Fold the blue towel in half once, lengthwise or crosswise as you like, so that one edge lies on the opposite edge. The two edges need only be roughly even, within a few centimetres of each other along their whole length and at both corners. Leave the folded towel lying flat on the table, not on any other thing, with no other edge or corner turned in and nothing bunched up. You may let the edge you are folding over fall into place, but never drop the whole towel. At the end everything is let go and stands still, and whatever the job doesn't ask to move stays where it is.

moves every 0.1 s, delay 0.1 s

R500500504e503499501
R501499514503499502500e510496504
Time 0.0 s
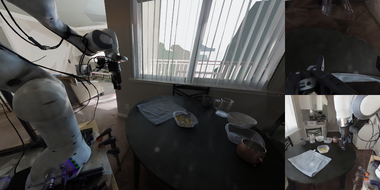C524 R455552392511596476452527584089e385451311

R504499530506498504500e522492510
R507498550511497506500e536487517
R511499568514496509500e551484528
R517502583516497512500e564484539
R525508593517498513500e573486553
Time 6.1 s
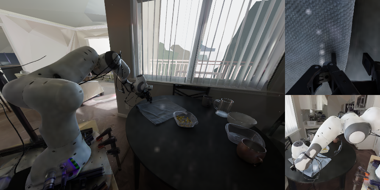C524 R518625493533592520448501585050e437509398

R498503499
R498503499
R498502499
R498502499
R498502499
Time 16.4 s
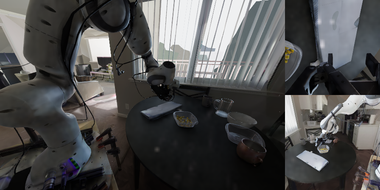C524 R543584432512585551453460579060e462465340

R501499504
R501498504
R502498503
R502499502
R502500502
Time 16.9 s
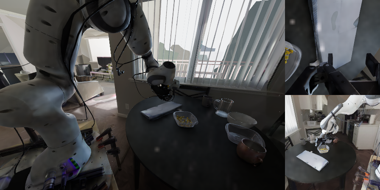C524 R543584433512585551453460578060e463465340

hold
hold
hold
hold
hold
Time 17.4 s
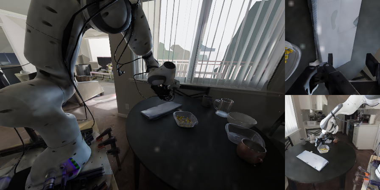C524 R544584433512585552453459578060e463465340

hold
hold
hold
hold
hold
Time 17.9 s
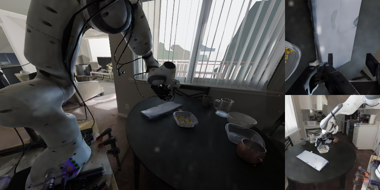C524 R544584433512585552453459578060e463465340

hold
hold
hold
hold
hold
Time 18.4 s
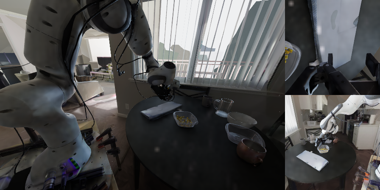C524 R544584433512585552453459578060e463465340

done
